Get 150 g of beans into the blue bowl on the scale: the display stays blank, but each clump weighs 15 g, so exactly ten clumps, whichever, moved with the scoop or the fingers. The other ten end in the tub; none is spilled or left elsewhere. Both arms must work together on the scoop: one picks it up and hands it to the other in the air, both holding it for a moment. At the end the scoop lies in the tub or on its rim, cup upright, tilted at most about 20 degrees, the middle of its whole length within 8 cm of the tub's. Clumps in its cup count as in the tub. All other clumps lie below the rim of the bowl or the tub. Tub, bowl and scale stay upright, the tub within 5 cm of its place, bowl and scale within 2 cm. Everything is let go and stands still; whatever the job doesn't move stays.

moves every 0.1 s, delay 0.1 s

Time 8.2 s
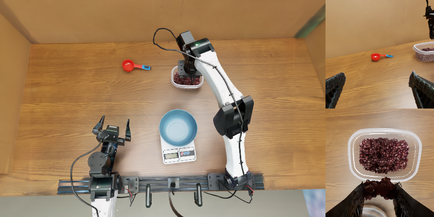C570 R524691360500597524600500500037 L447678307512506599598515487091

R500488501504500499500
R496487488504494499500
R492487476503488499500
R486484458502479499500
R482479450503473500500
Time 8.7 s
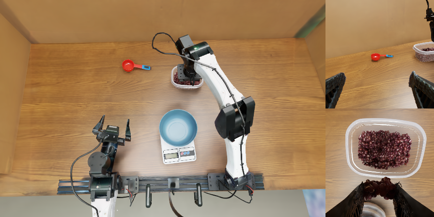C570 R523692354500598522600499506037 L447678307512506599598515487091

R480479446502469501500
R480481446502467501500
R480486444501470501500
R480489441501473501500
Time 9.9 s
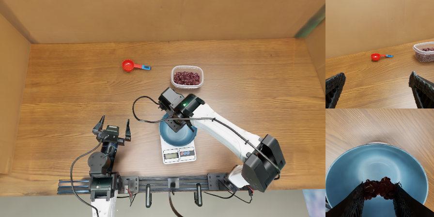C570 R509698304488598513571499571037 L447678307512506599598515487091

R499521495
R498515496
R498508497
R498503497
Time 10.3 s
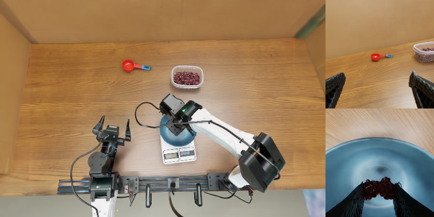C570 R510705303487598514570499571037 L447678307512506599598515487091

R498502498500498500514
R498501498500498500514
R497501498500498501508
R497501498
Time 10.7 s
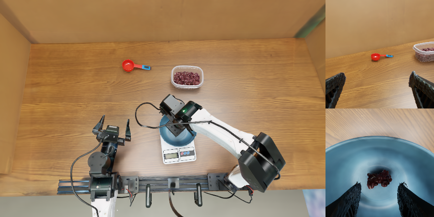C570 R510706303487598514570499571050 L447678307512506599598515487091

R497501498
R497501498
R497486498
R498472498
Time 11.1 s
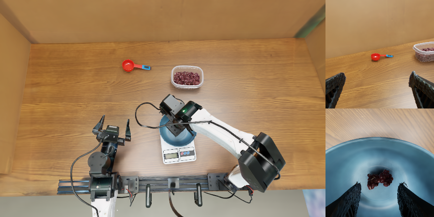C570 R510706303487598514570500571050 L447678307512506599598515487091

R498451505501500501500
R494434517504501504500
R496443533506509505495
R502460544507516505495
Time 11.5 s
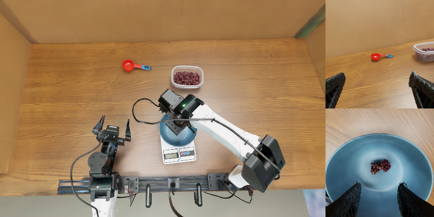C570 R510694303489599511570500571049 L447678307512506599598515487091

R511480553505523503495
R515493557502526500495
R517497561502528500495
R519497564503528500495
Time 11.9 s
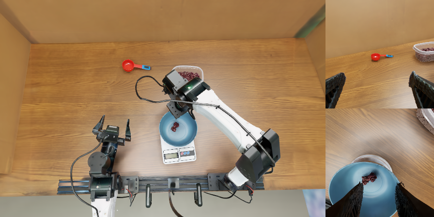C570 R511688319488598516583501556042 L447678307512506599598515487091

R521497562504529499495
R521498559504529499495
R520500553504529499495
R520500549504529499495
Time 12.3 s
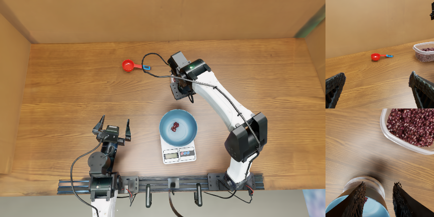C570 R515689337492598520595501532036 L447678307512506599598515487091

R521501546504530498495
R522501547504531498495
R523503547504531498495
R524504548505531498500
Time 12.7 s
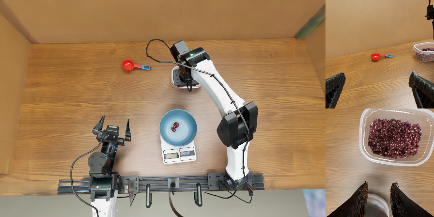C570 R519690351499597523600500506029 L447678307512506599598515487091

R523504544505529498500
R522503540504527498500
R520501533504522498500
R518501528505518499500
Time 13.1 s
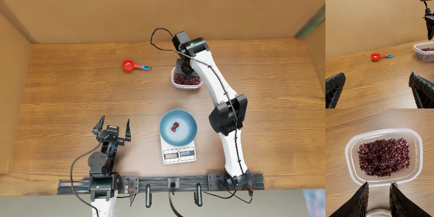C570 R523693363505597523598499481027 L447678307512506599598515487091

R515499518504513498500
R514498511503509498500
R512498508503506498500
R512498507502505497500
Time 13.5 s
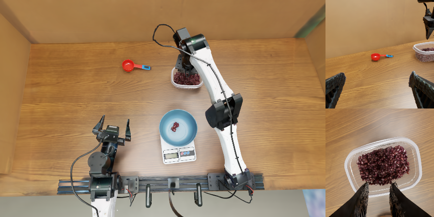C570 R524693367507597524596500471027 L447678307512506599598515487091

R512499506502504497500
R512499507502504497500
R512499506502504497500
R512499506502504497500
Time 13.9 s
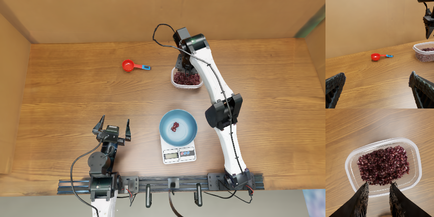C570 R524693367507597525596500471027 L447678307512506599598515487091

R512499506502504497500
R512500506502504497500
R512500506502504497500
R510500506501503498500
R509500505501502498500
R508500505
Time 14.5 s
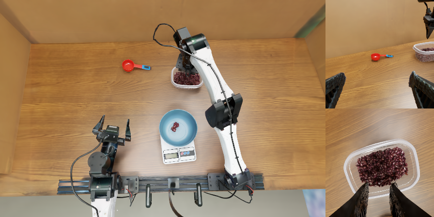C570 R525693367508596525595500470027 L447678307512506599598515487091

R508500504
R508500504
R509506506501508500500
R511512508501513501500
R512522510500521503500
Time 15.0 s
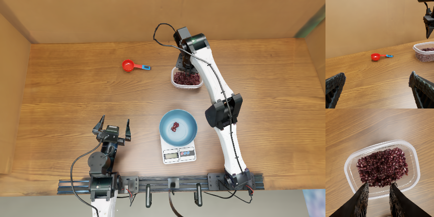C570 R525693368508596526595501467027 L447678307512506599598515487091

R514528510499527505500
R512533509498527505500
R511538506495525504500
R509540503493517502500
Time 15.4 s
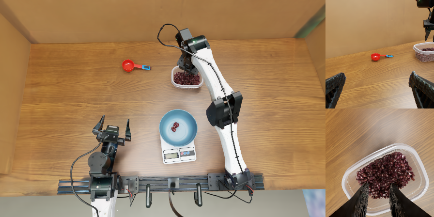C570 R527700372510596525585505448027 L447678307512506599598515487091

R506538503494511501500
R505528503496506501500
R504520504497504501500
R504515503497498500500
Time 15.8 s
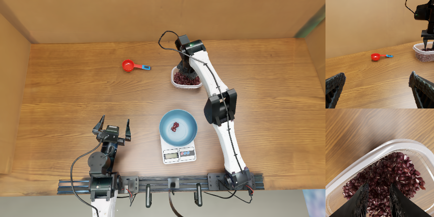C570 R528711372512598517579501439027 L447678307512506599598515487091

R504515502495493499500
R504510501497488499507
R504510501498485500507
R506512497497483499509
